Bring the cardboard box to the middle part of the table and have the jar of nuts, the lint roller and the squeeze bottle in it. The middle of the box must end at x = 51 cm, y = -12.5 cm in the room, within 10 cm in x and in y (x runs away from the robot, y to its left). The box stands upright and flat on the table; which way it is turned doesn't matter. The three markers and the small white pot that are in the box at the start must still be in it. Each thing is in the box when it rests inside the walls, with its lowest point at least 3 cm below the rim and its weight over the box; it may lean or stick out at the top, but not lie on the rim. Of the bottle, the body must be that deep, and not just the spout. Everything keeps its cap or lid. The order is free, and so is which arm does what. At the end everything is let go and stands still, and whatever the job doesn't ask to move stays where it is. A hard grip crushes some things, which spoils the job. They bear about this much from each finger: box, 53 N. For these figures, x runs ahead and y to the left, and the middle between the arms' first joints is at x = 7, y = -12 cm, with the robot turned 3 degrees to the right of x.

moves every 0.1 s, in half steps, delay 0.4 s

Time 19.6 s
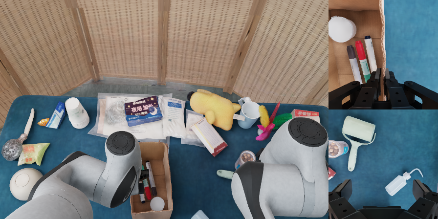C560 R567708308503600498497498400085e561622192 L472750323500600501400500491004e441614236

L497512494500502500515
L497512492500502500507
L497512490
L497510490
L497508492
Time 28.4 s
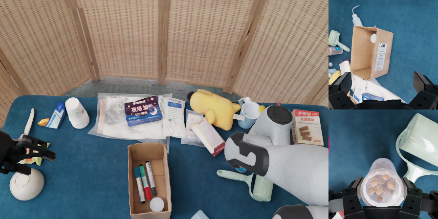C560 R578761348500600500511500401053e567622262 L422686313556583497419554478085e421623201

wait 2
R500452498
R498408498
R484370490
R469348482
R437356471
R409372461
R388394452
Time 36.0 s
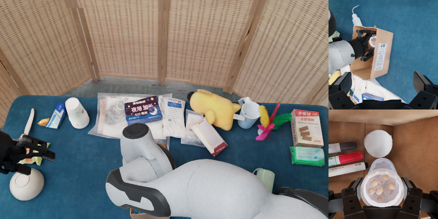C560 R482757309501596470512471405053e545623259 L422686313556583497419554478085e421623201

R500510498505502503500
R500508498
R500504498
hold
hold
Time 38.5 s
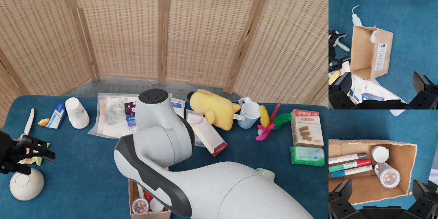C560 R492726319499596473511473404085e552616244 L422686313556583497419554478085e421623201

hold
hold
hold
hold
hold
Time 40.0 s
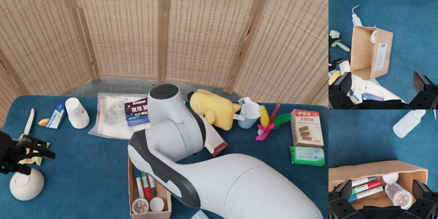C560 R515733330513596477494478403085e554617248 L422686313556583497419554478085e421623201

R697562518523526460500e523506521
R641548508518518473500e518504514
R575530503514510484500e511502505
R525516502511502492500
R500508502510500497500
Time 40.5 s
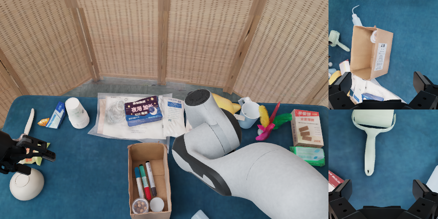C560 R552744337534592481473491404085e557619254 L422686313556583497419554478085e421623201

R496506503510498497500
R496506503510498497500
R498506502508498499500
R498504498506498499500
hold
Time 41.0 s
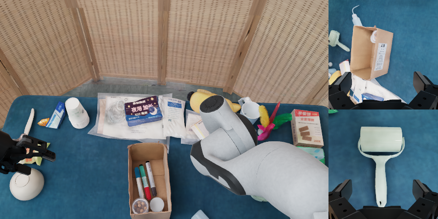C560 R566748338540590482466496406085e559619256 L422686313556583497419554478085e421623201

R504498497
R506496497
R506494499
R504494499
hold
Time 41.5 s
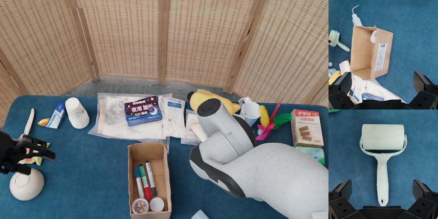C560 R565749338542590485467499406085e559619256 L422686313556583497419554478085e421623201

hold
hold
hold
hold
hold
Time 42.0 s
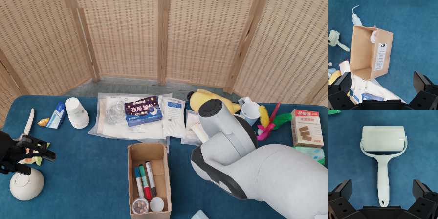C560 R565749338542590486467500406085e560619255 L422686313556583497419554478085e421623201

R506532499500500500486
R512560496500500500486
R516576496500500500489
R520594495498502500485
R524602499498504500487
R522596501500504500490
R528598500
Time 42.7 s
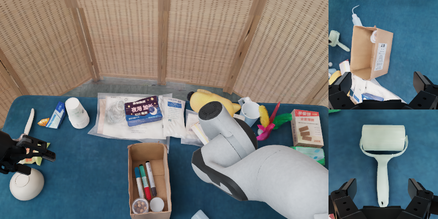C560 R566751337542590487468501405071e560619256 L422686313556583497419554478085e421623201

R532598499
R530582500
R524564501
R517544504
R511526508502502498487
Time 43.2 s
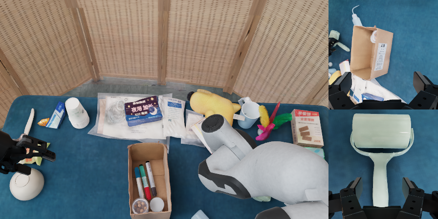C560 R570767335541590486468500405057e561623265 L422686313556583497419554478085e421623201

R508516511502502498487
R506512511502502498491
R506510511
R506510511
R506510511
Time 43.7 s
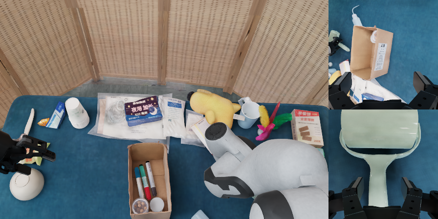C560 R573775334541590486468499405049e562627271 L422686313556583497419554478085e421623201

R506510511
R503510510
R501506508
R499504506
R496500503500500500460
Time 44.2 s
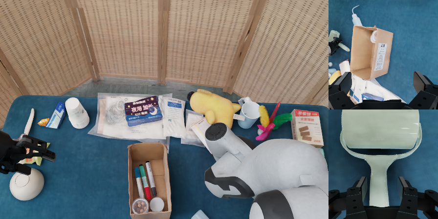C560 R573776334541590486468500405044e562627272 L422686313556583497419554478085e421623201

R498498500500500500460
R498496498500500500460
R500496498500500500469
R500496498500500500475
R502496498500502500475
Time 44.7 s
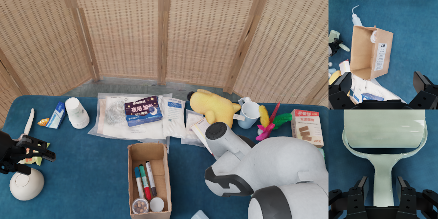C560 R574777335542590486467500406036e562628273 L422686313556583497419554478085e421623201

R502496498500502500475
R502496498
R500496498
R500496498
R500496498
R500452498498500502490
R498406498499498504490
R497374496501492518490
R497356490501484532490
R489354481502480542490
R486362472503476546490
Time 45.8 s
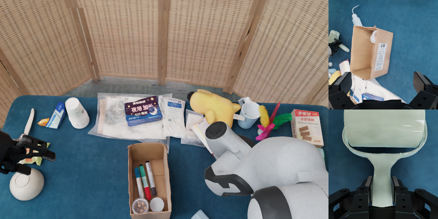C560 R573776336541590486466501406025e562627271 L422686313556583497419554478085e421623201

R467366470503474548490
R449370469503474548490
R437374471503474550490
R431380472505474550490
R431384474505472550490
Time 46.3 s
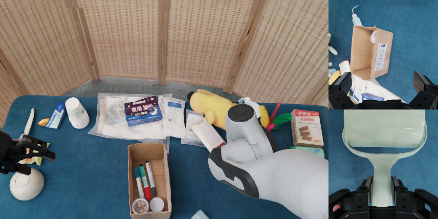C560 R570753339521597491472497404025e563618253 L422686313556583497419554478085e421623201

R432386478505472550490
R431384482505472550490
R428382488505472552490
R446416492503478538490
R469448492501484524490
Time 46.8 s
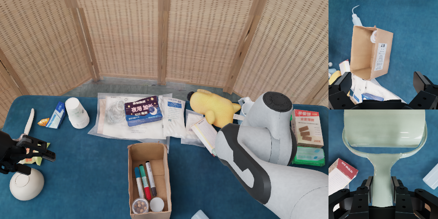C560 R559731337491599496485495401025e562614234 L422686313556583497419554478085e421623201

R485478494500490512490
R491494493499492506490
R491498493499492504490
R493498493499492504490
R493498495499494504490
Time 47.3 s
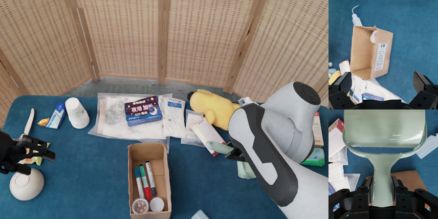C560 R550715336469595498496496400025e563614226 L422686313556583497419554478085e421623201

R498496498
hold
R500498502
R501498504
hold
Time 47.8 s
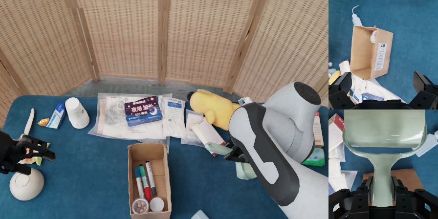C560 R549715335467594496499496400025e563614225 L422686313556583497419554478085e421623201

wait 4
R470500500500500502490
R441496500501498506490
R413494500501498508490
R429496500
R425496501501500504490
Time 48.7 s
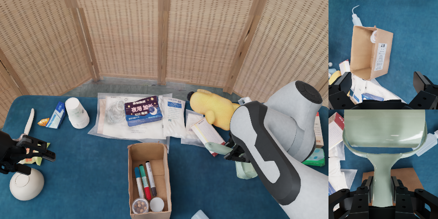C560 R548714335466594496500496400025e563614226 L422686313556583497419554478085e421623201

R424496503501502504490
R412494505503502506490
R432496506
R428498508503504504490
R425498511503504504490
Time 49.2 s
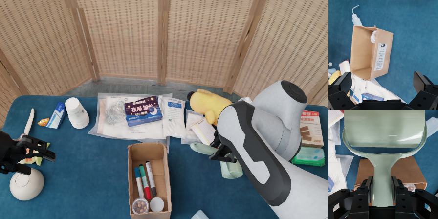C560 R536713335461592494504495400025e563614226 L422686313556583497419554478085e421623201

R411498511505504505490
R431500512505506503490
R427500511505506503490
R425500511505506503490
R413498513503504506490
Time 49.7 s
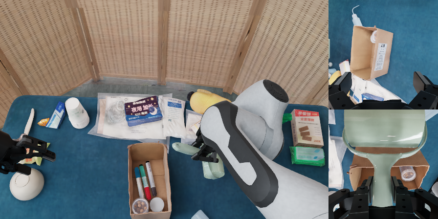C560 R522711334456590493507495400025e562614226 L422686313556583497419554478085e421623201

R431500512502506502490
R427500513503506504490
R423500513505506503490
R411498511505504505490
R431500510505504503490
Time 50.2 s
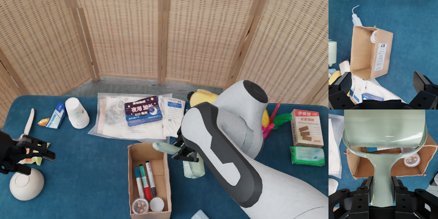C560 R505710333451587492510497401025e560614229 L422686313556583497419554478085e421623201

R425498511503506504490
R421498513503506506490
R409498513503506506490
R429500512503506504490
R433522512503506504490
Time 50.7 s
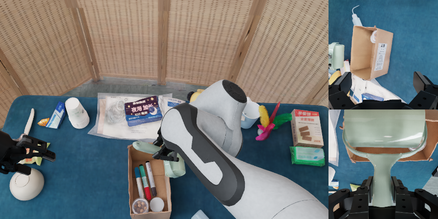C560 R493709333448585492512498401025e559614232 L422686313556583497419554478085e421623201

R435544513503506504490
R443550514505506503490
R464572513504504501490
R486586512
R506598513506504499490
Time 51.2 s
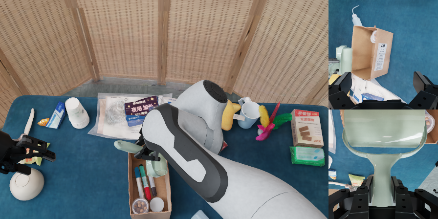C560 R480708333444583491513498401025e556615236 L422686313556583497419554478085e421623201

R512578510506504499490
R517580506506504497490
R519582503506502497490
R521592503508502497490
R518574501508502497490
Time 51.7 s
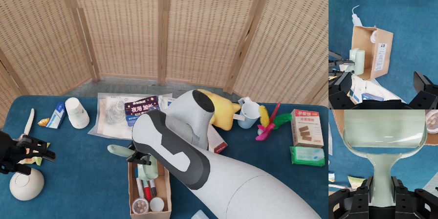C560 R474721335442581491512497401025e553616244 L422686313556583497419554478085e421623201

R520582501506504497490
R520586501506504497490
R520584501508504497490
R520580501507502495490
R516574500505502495490
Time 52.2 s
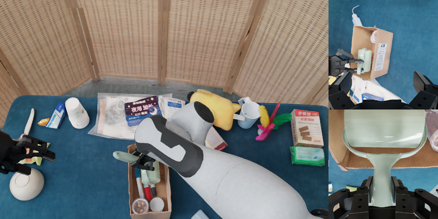C560 R476736335442581491512497401025e551619252 L422686313556583497419554478085e421623201

R512552500505502495490
R510536501506502497490
R508520503508502497520
R507510505508502497520
R507504505508502497520
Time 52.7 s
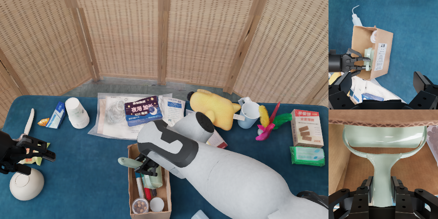C560 R478748335442581491511497401025e549622258 L422686313556583497419554478085e421623201

R507504505508502497512
R507504503508502497500
R507504503506504497500
R506504501504502497500
R508506497
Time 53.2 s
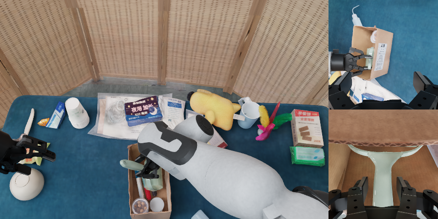C560 R479751335442581491512497401043e548623261 L422686313556583497419554478085e421623201

R509506495
R507504495
R505502495
hold
R520456501500500500514
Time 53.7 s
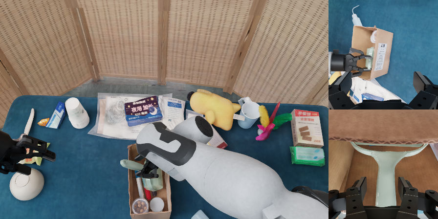C560 R479751336442581494511500401045e548623261 L422686313556583497419554478085e421623201

R539416504500500500514
R557378504500500500524
R570352498498500498515
R573342489496500499525
R574344483493500497520
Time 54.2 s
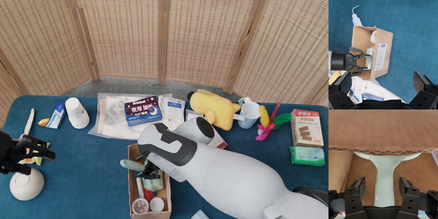C560 R480750337443582495510501401057e550621258 L422686313556583497419554478085e421623201

R553390478492502497511
R535436477491502495500
R519476475491502495500
R511498476489500495500
R509504478489500495500
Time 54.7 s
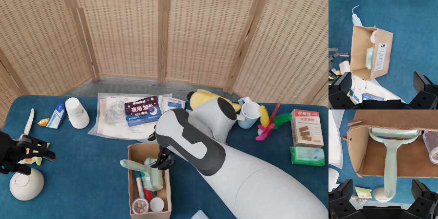C560 R491724340441581497511504401085e555616245 L422686313556583497419554478085e421623201

R508500483489500495500
R506496489493500497500
R503494493
R500492498
R498494498
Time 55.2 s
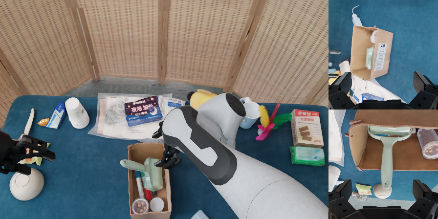C560 R493722338442582496510502401085e557615239 L422686313556583497419554478085e421623201

R496496501
R496498501
hold
hold
hold
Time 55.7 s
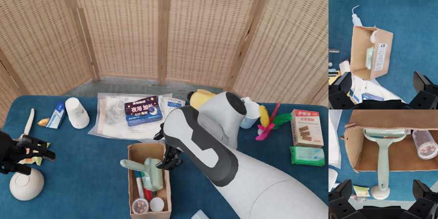C560 R494721337443582494510500401085e557615239 L422686313556583497419554478085e421623201

hold
R502502500500498500500e500500502
R505504493504490497500e500500498
R510508482509480495500e501498492
R516512471515466492500e502498484
R524516456521454489500e504496475
R532522443527440488500e507496465
R541526431530430486500e508496454
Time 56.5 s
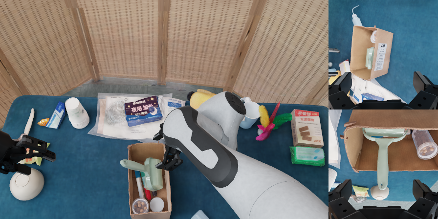C560 R494721336444583493513501401085e557615238 L422686313556583497419554478085e421623201

R549526422530420486500e511496448
R559528417532412485500e512496442
R564528414532404485500e513496437
R570530413530398486500e515498435
R574530412526394486500e517500433
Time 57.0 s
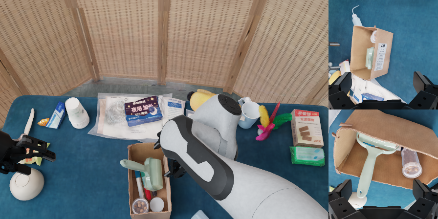C560 R500725328456589488546511412085e558614234 L422686313556583497419554478085e421623201

R578528414524392486500e519500433
R581528416520392487500e518502431
R581526419516392488500e520504430
R580524424512392488500e518506431
R579520430508396489500e519508433
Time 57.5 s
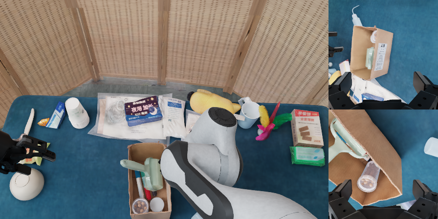C560 R510730315474595482586515451085e560614227 L422686313556583497419554478085e421623201

R575518435506400489500e519508437
R570516441503408490500e519510439
R565514448501416492500e518510445
R556512455499426492500e517510449
R547508463497438494500e514510458
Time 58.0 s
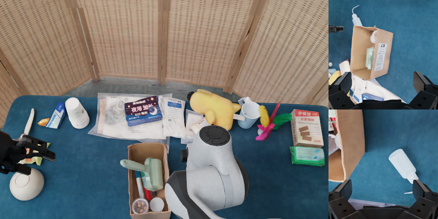C560 R526736302499598480598505520085e563615217 L422686313556583497419554478085e421623201

R538506470497450496500e511508464
R525504478498464498500e508506473
R516502486498476500500e507504479
R509500491498484502500
R505500493498488502500
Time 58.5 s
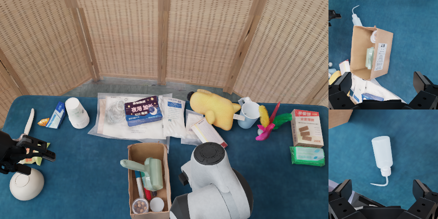C560 R536738295514597482581499559085e565616210 L422686313556583497419554478085e421623201

R503500493498490502500
R501500494498492502500
R501500494498494502500
R501500496
hold
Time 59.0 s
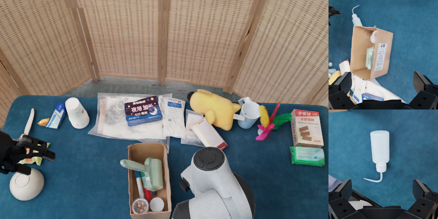C560 R538738294516597482576499565085e565616208 L422686313556583497419554478085e421623201

hold
hold
hold
hold
R497530496
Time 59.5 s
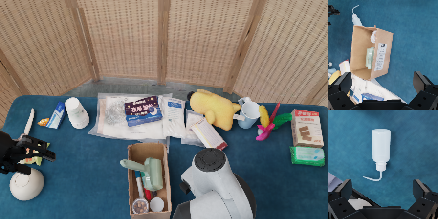C560 R539738293516597482574500567085e565616208 L422686313556583497419554478085e421623201

R499560494
R499588494
R498586498
R496594501502502500494
R497598505502502500494
R497606505
R499592506
R501596506
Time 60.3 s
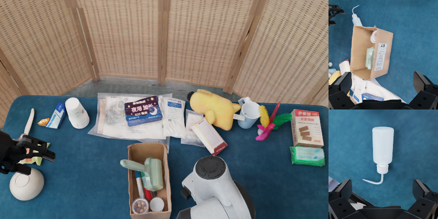C560 R540747291515597481574501568084e564615212 L422686313556583497419554478085e421623201

R503600508502506498500
R503608508504506497500
R501594506502506498500
R497582505
R493568507
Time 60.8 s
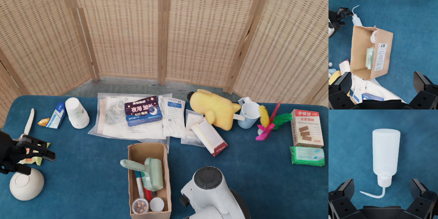C560 R540761289515597482573502568079e560614226 L422686313556583497419554478085e421623201

R492548511502504502486
R490534516502504502486
R488522518504504501490
R489516520504506501500
R490514518504506501500
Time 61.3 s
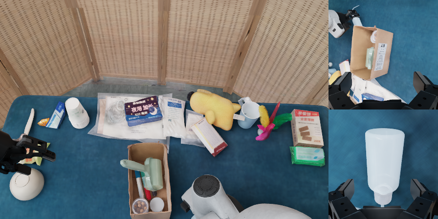C560 R541774288516597481573501568077e556616242 L422686313556583497419554478085e421623201

R490514516504506501500
R492514513
R493510507
R495506505
R498502502
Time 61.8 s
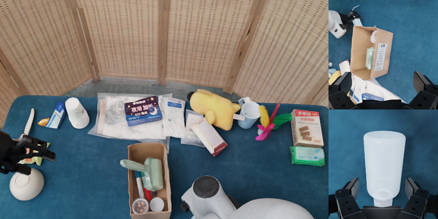C560 R541776289515597482574500567065e556617246 L422686313556583497419554478085e421623201

hold
R502498500500498500460
R502496498500498500460
R502496498500498500460
R502496498500500500460
